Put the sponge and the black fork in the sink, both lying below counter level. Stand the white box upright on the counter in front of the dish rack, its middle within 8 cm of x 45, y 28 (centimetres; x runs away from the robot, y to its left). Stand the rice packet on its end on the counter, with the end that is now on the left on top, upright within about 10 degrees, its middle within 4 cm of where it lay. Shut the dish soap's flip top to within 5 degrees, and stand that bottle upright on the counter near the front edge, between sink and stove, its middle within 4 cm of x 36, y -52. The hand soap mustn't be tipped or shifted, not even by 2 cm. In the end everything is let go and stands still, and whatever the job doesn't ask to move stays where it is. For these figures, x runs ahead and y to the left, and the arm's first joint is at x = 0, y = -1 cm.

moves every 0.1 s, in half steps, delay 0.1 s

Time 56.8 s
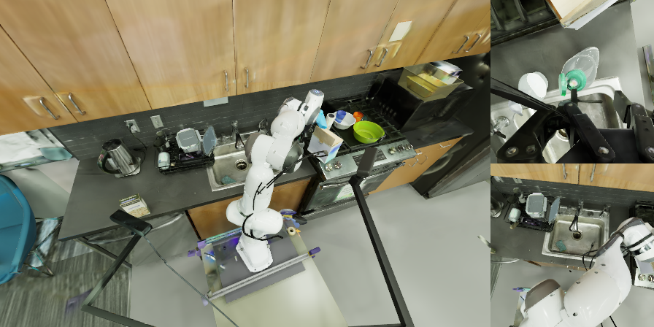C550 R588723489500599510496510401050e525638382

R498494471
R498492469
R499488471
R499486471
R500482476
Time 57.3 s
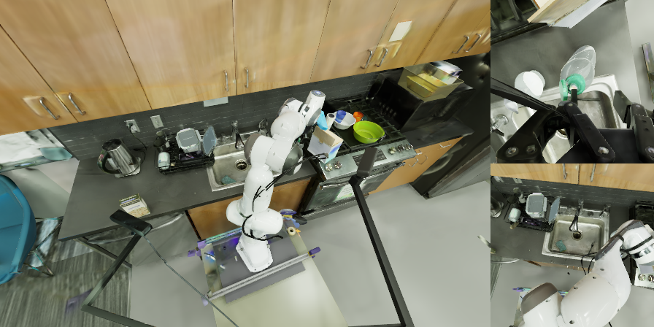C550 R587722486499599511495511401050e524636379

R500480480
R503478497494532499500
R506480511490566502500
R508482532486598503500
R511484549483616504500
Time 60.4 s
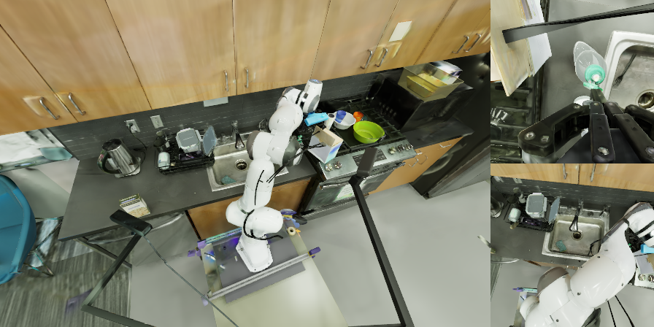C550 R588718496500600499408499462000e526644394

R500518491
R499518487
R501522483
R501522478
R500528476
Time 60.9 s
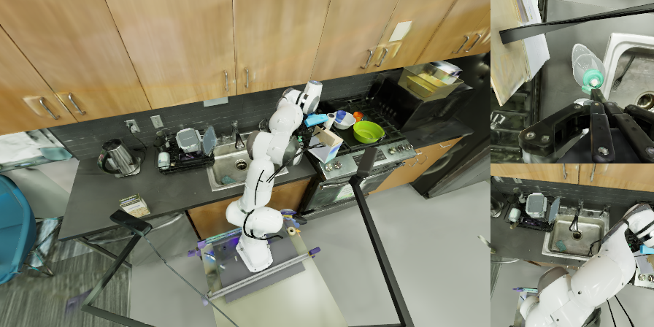C550 R588720495499600498408498462000e527644394

R498530475
R497530477505498498500
R498528480505496498500
R498526484505496498500
R497524486505496498500
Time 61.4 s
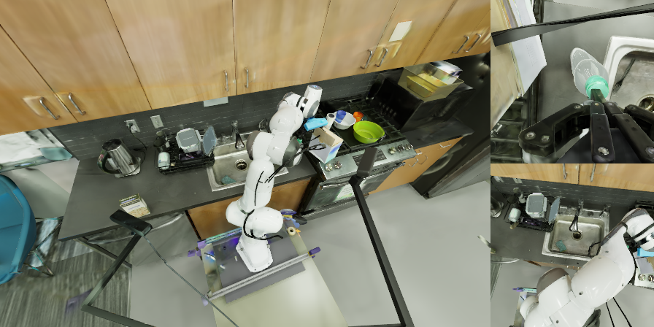C550 R588725493499600498407498463000e526643393

R497522488503496497500
R497524488503496497500
R496512489
R496502489
R496496489501496498520
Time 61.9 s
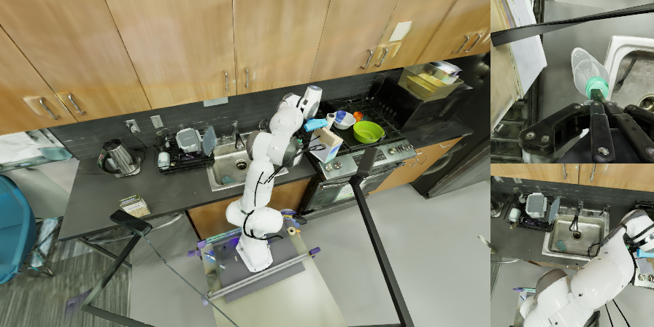C550 R588725493499600499407499463000e526643392

R498488490501496498520
R496486494501496498540
R497484497501496498540
R497486497501496498540
R497490497501496498532
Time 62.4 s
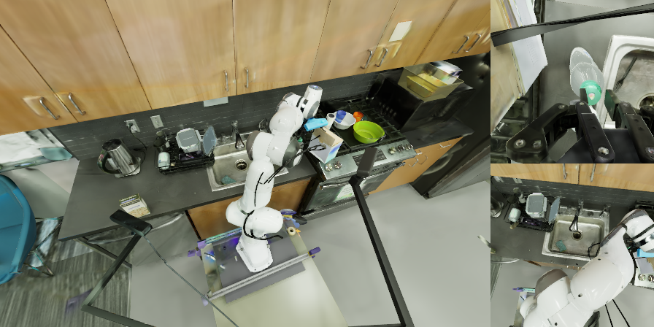C550 R588724493499600500407499463037e526642392

R496494494501496498523
R496494494501496498514
R496494494501496498506
R496494494
R497496492
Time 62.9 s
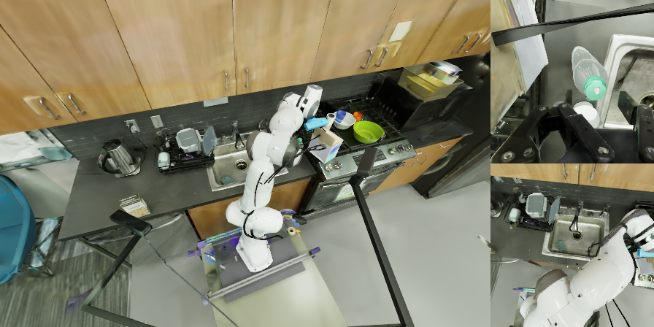C550 R588723493499600500407499463061e526642391

R497498492
R497502492
R499504493
R500504496
hold
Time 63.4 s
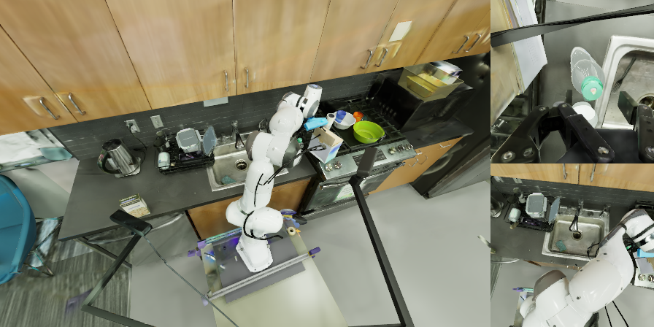C550 R587723492500600500408499461061e526642390

hold
R503500503
R505500504
R505500504
R503500503
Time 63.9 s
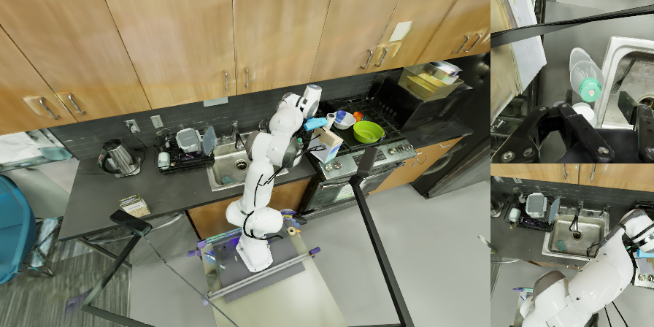C550 R587723492500600500408500461061e526641390

hold
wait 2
R501508503502500501492
R502516505504500502492
R501526503502500501493
R499534502
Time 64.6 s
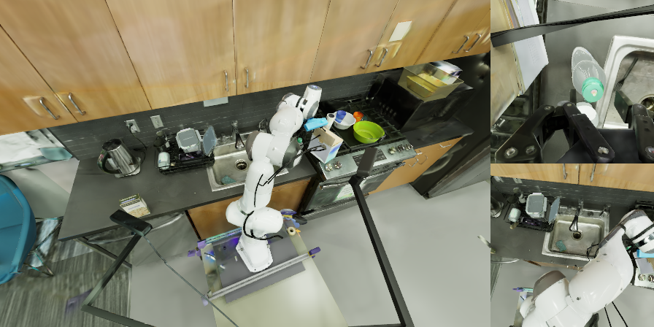C550 R588724493501600501408501461052e526641390

R497536503
R498536504
R500528504
R500522504
R501514507
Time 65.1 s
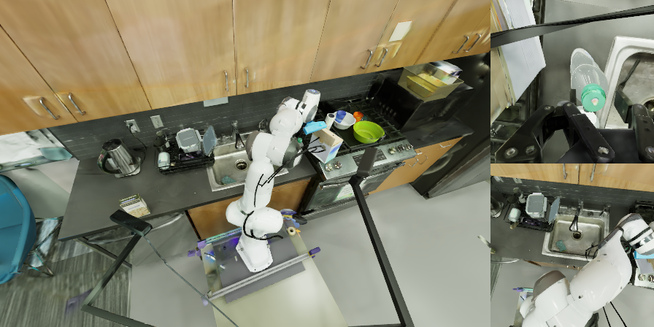C550 R588729492501600501408501461052e526641390

R501510507
R501508507502500501460
R503506508502500501460
R501506507501500503460
R501506507501500503460
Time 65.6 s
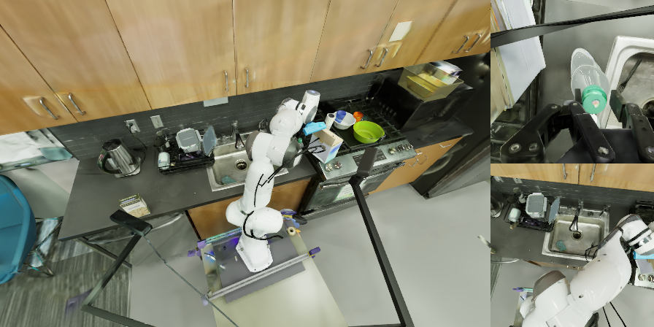C550 R588730492501600501408501461032e526641390

R501504507501500503469
R499504506501500503470
R499504506501500503470
R499504506501502503470
R499504506
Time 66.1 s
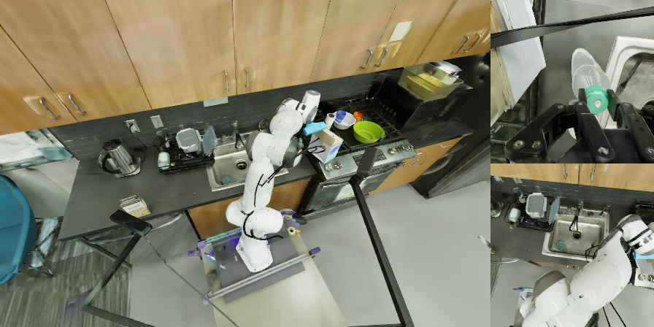C550 R588730492500600502408501461031e526641390

R499504506
R498504505
R498504505
R498504504
R497504501
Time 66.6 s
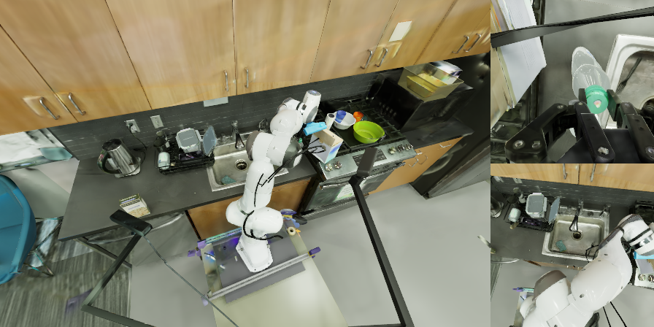C550 R588730493500600502408501461031e526642390

R498504499
R498504499
R498504499
R498504499
R498504499
R499504497
R499504497
R499480497
R499454497
R500452465
R504450432
R520466419
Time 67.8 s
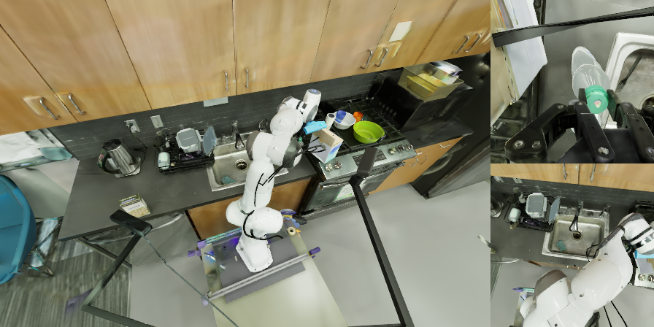C550 R588728493499600502408500461031e526642390

R535480410
R531496424
R519510443
R505510463
R498506475
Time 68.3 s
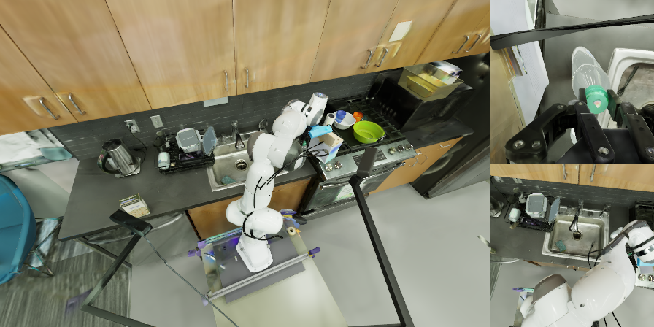C550 R593730485498600501407499462031e527640387

R497500477
R497500477
R497500477
R497500477
R498500480500496496530
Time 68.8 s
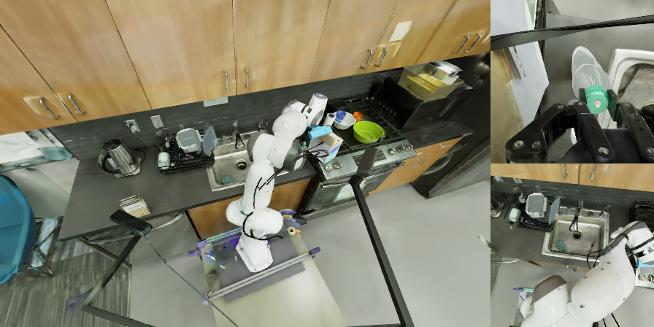C550 R593730484498600503407499462031e527640386

R499502482497498497530
R500502485497498497530
R503496493499500497523
R504488502501500498514
R503482503501500498505
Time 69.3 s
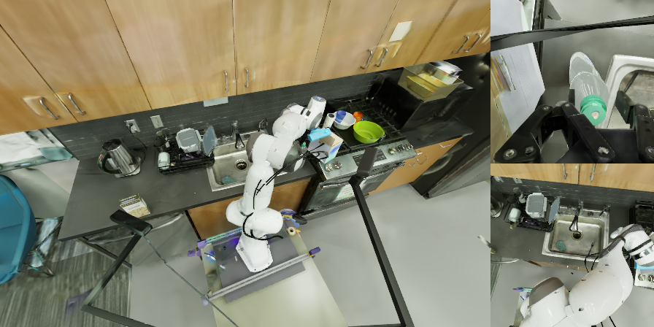C550 R592732481500600501408500461061e526639384

R503486503
R501490503
R501496503
hold
hold
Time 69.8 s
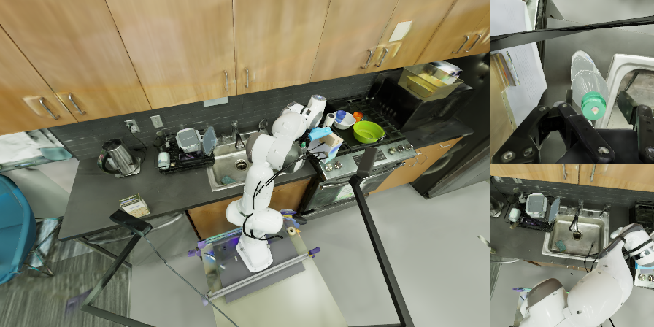C550 R592730482500600502408501460060e525638383

hold
R502464501
R502428501
R513382501500496500490
R522350499501492498490
R541338496502484496492
R559338495501476494500
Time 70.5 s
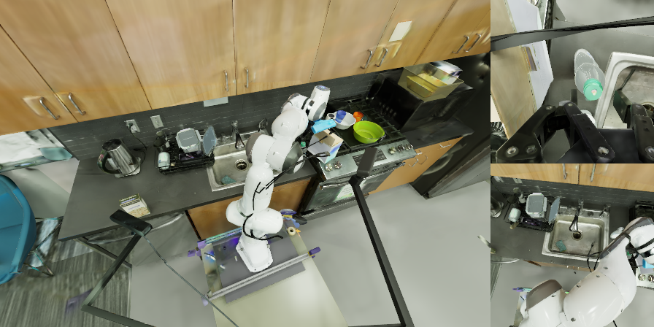C550 R595711482502600503409503458050e526638382

R589360495501472494500
R615382498501470494500
R620420505499472493500
R614452515500476496500
R576484525500482500500
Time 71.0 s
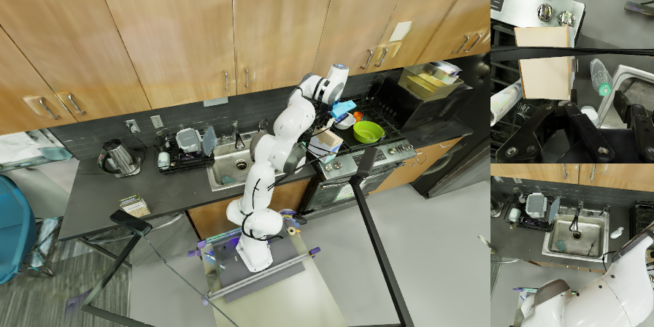C550 R612687477508600504417509445050e530640385

R543500527500488504500
R518506528500492504500
R506506522502494505500
R503504519504494506500
R501504513504494506500
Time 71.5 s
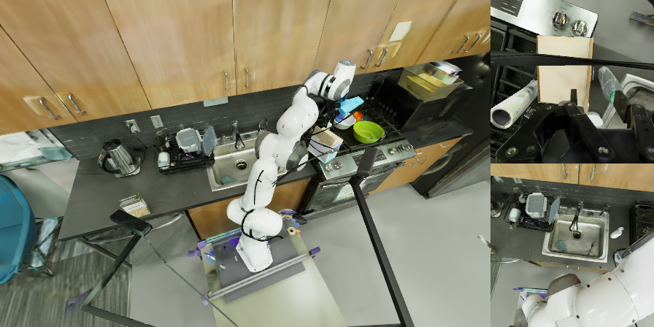C550 R617686480509600503419509442050e534644390

R502504510502496505500
R502504505
R500504504
R498502504
hold
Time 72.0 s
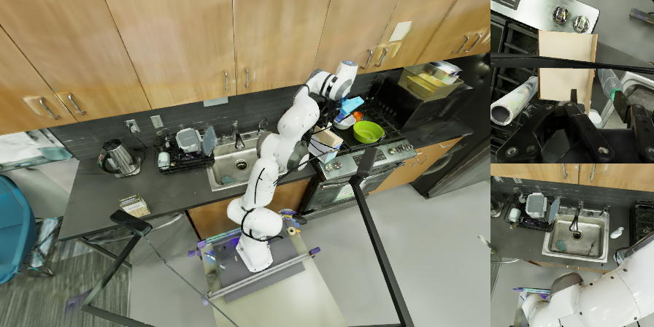C550 R618687481506600504420507441050e535645392

hold
hold
hold
hold
hold
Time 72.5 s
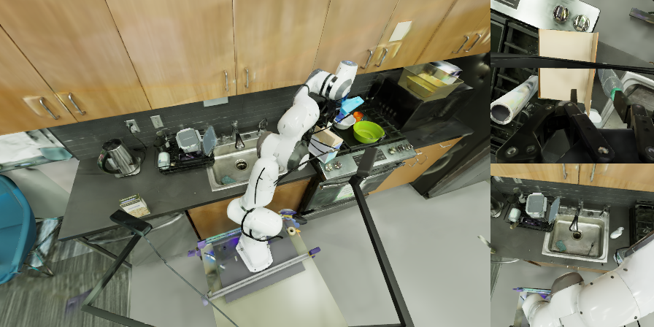C550 R618687481506600504420507440050e535646392

R497540497500504500495
R498582495500506500495
R499620497502506501500
R499640497503506499500
R493618495
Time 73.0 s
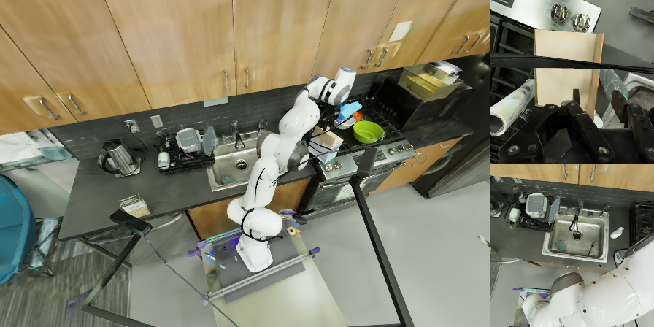C550 R620700482505600503419506441045e535645392

R488590493
R486546492
R484518491503504497500
R485500494504504495500
R487496494504504495500
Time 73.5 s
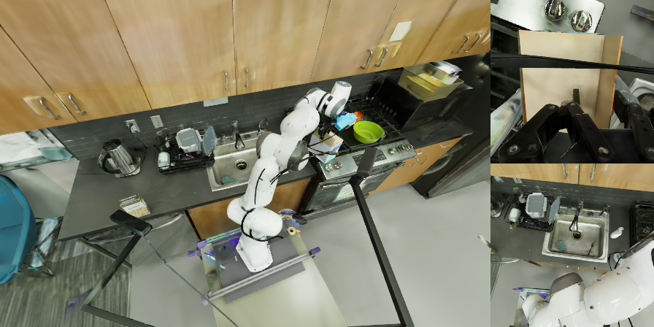C550 R620711482504600503419505442045e535645391

R489498495502504495460
R489502495502504496460
R490506493500502496460
R495508491499502497467
R500508489497500497476
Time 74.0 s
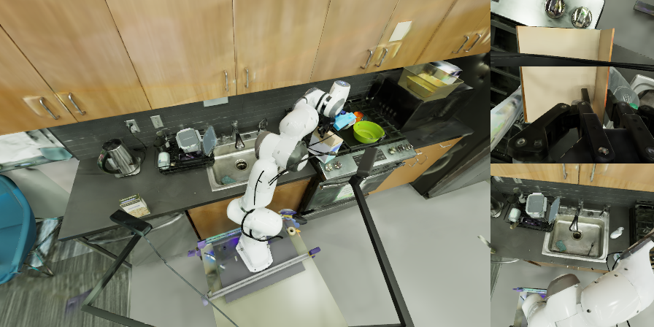C550 R618710482506600505418508443015e533643390

R504506491498500499485
R504502495498500499495
R506502496
R505502498
R504502500
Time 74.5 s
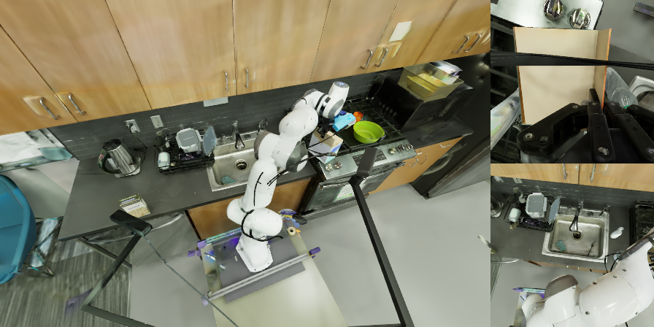C550 R618711481506600505418508443005e533643389

R504502500
R504502500
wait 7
R527490514501500498496
R552476525502500495496
R575464533506500492496
R587456540508498492496
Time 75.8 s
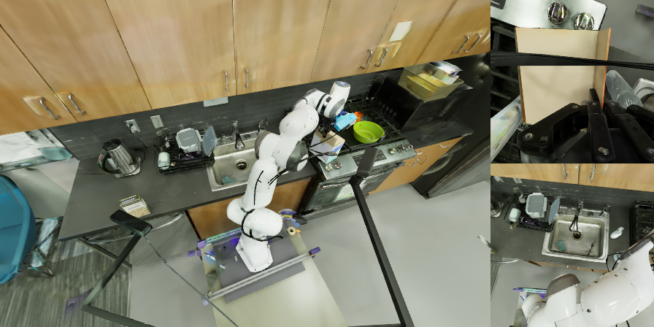C550 R623710482509599505418510444005e535645391

R601450533508500492496
R610448528510500493496
R602446501512506492496
R591442477514510493496
R532442427512518497496
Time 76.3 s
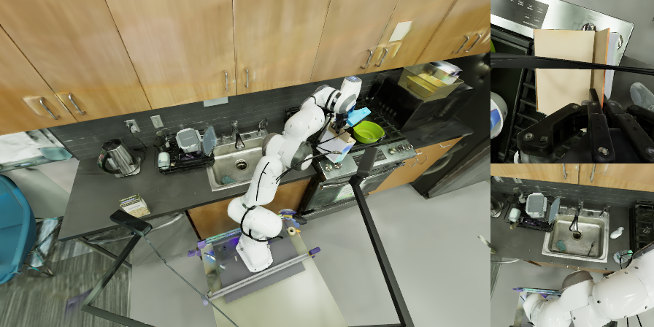C550 R642703482518598506417518448005e541650395

R477440392511524500496
R423442368512528503496
R381448354511530505496
R338464361511526505496
R312482372512524507496
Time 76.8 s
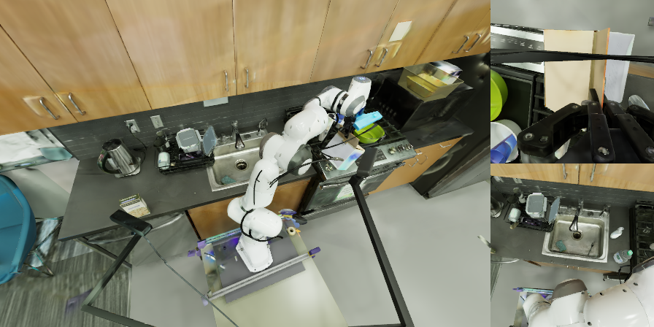C550 R639694460520598502409519463005e534641381

R291500393512518507496
R281512413512514507496
R276518433510510507496
R275520445511508505496
R278522464509506504496
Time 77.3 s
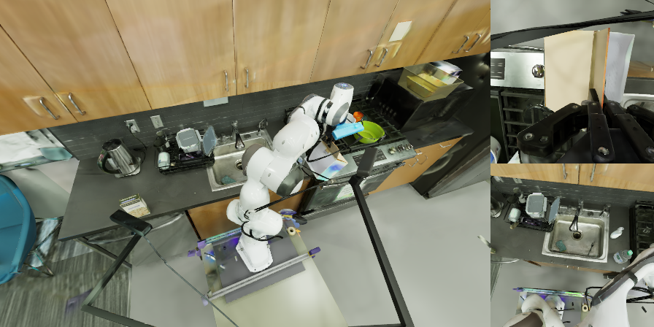C550 R606695444514599500405514474005e519632354

R281524476507504503496
R286528496505502502496
R292530512
R298532527504500502496
R302534542505500504496
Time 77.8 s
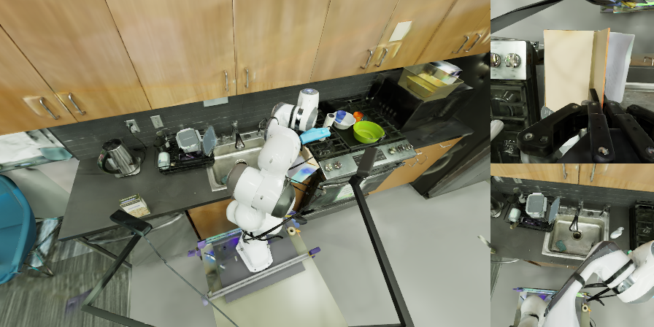C550 R569701446513599500404512474005e510632338

R304534548506500507496
R307534553508500508496
R307532547508500506496
R306530539508500506496
R303530525507500505496
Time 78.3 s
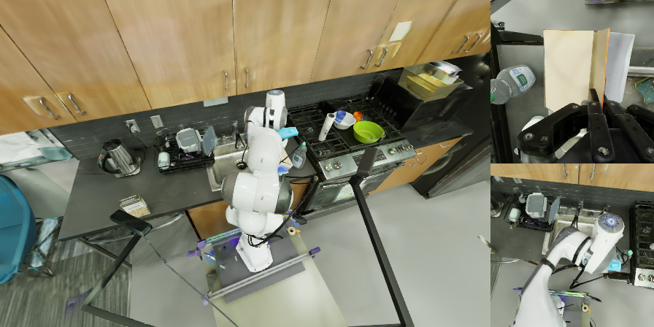C550 R535708455511599500404510472005e508633336

R302528514506500507496
R301528500506502507496
R302526490506502507496
R305524476507502505496
R306522463507504505496
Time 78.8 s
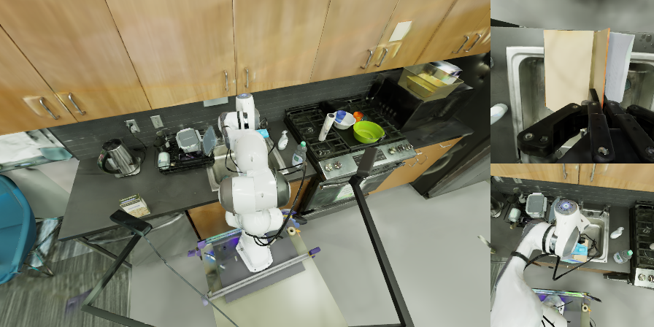C550 R500713455510600500405509470005e506633336

R310520450507504505496
R312518440505504504496
R316516432505504504496
R316516431505504504496
R317516429505504504496
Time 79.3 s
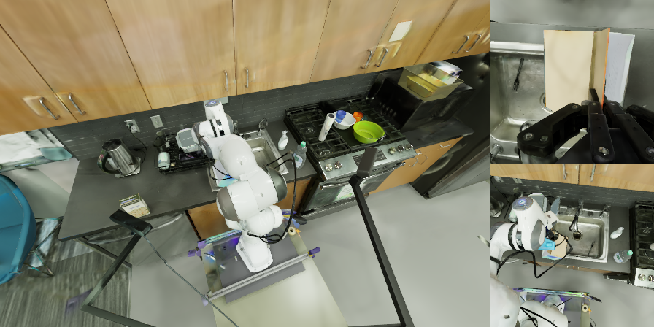C550 R466717445510600500405509470005e504633335

R316516431504504506496
R320518437504504506496
R324520443502506505496
R347528455499506506496
R369534465499504506496
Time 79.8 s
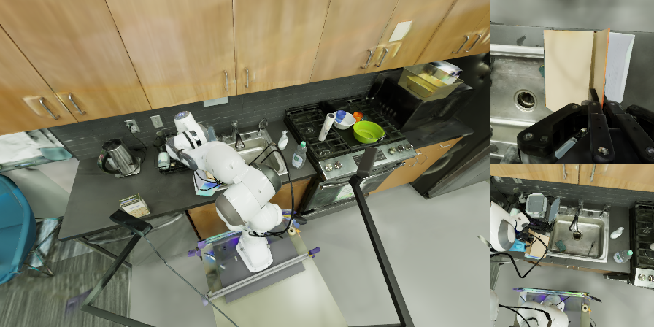C550 R436721433510599503405511471005e502633337

R398538475497504507496
R417540481498504505496
R436532487498504505496
R449526491
R465514496
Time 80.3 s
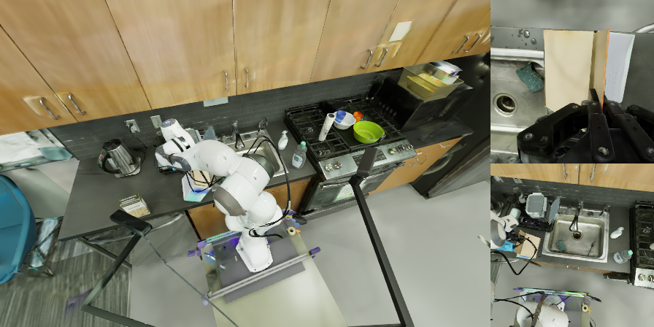C550 R422728429508600501405508471005e499632344

R477506497
R484506497
R486504496
R488504497
R488504497
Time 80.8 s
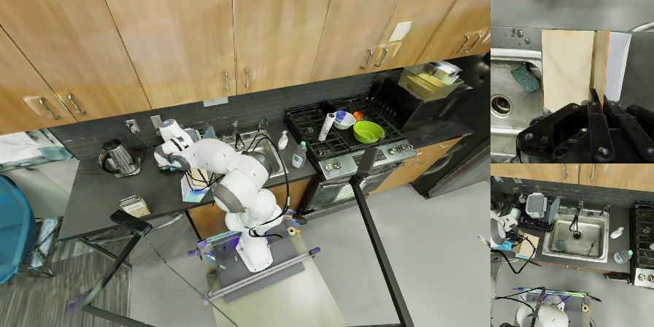C550 R421728429507600500404507471005e499632346

R493504497
R496504498
R502504501
R505504502
R505504502
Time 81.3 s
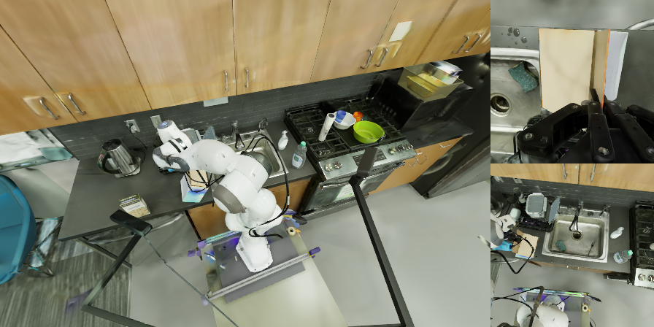C550 R419728429507600502404507472005e498632346

R504504500
R504504500
R504504500
R504504500
R504504500
R504504500
R477506492
R453508484
R425512476
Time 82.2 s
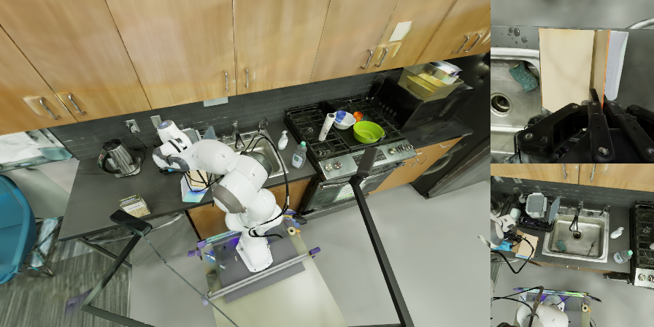C550 R417728428507600503404508472005e497632348

R410514471
R405522472
R405526474
R414526478
R421524481
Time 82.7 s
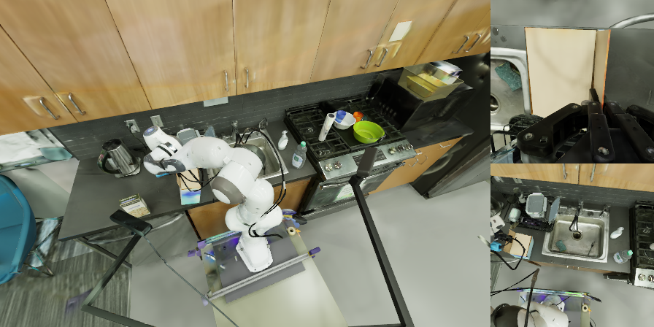C550 R402733423508600504404509472005e494633358

R427520483
R430516485
R447508488
R462500492
R476494496
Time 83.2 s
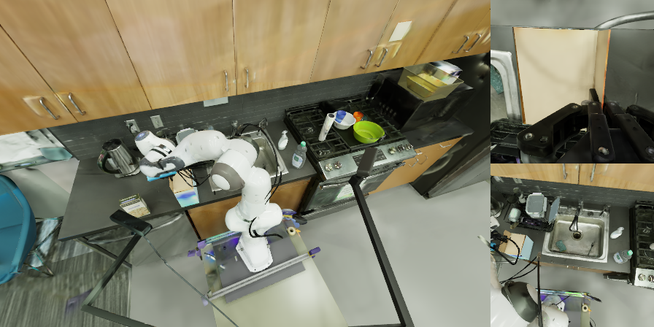C550 R393737421507600502404508472005e492634369

R486494498
R493494497500500500540
R499494497501500498540
R504494500501500498540
R506496501501500498531
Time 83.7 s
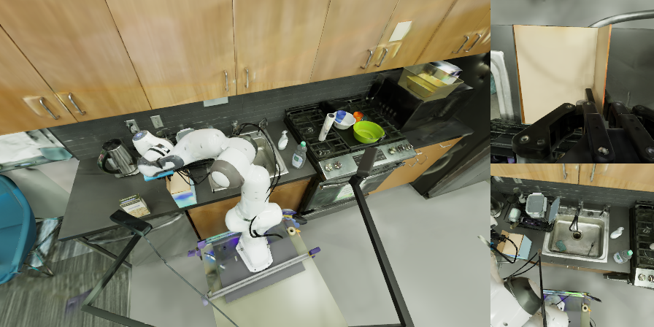C550 R390736420506600502404506472024e491635371

R508498501501500498522
R509500500501500498513
R507500499501500498505
R505498498
R504498500
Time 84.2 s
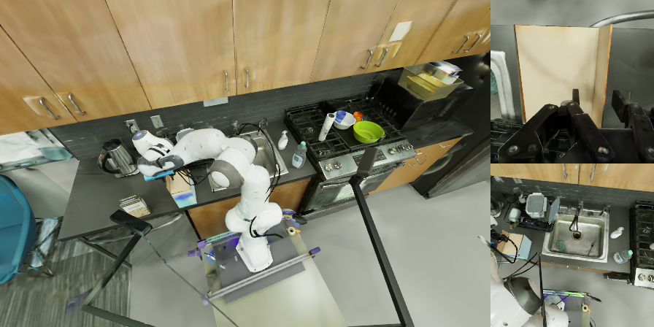C550 R391736420507600502404507472046e491635371

R504498500
R504498502
hold
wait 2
R499462497
R497426497
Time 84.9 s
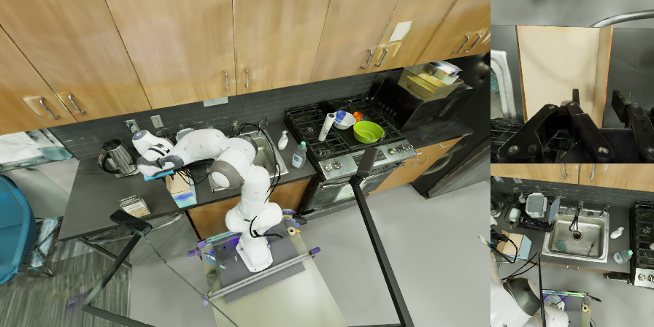C550 R391735421507600502404508472046e491635369

R498378480500500500540
R495346461497500501540
R499352447497498503540
R502372442497496503533
R501422457494496504525
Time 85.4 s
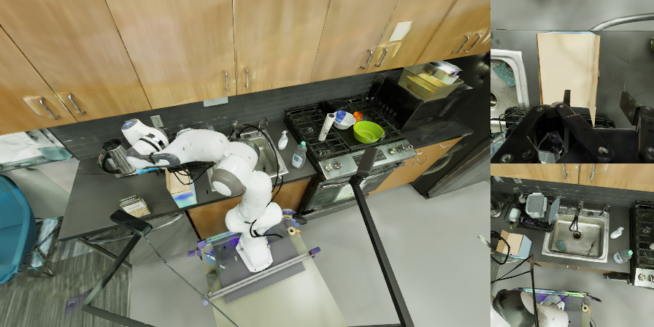C550 R392712416509599505404510474074e493633361

R500464474494496504516
R498492490492496503507
R495504496490496502500
R495508498489496504500
R491506496489496504500
